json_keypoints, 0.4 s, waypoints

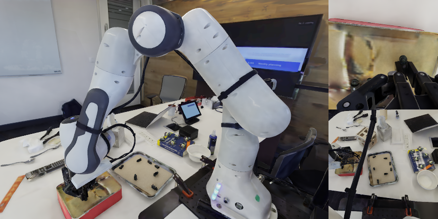R 425 352 90, -1 0 -100, -15 99 0, 14. Camera -131 487 664, 65 -68 -35, -70 -71 6
{"arm": {"points": [426.5, 352.2, 209.7, 427.7, 335.4, 89.7, 422.5, 368.8, 89.7]}}

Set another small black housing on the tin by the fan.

{"arm": {"points": [436.4, 356.6, 194.9, 437.9, 347.2, 74.9, 434.9, 367.0, 75.0]}}
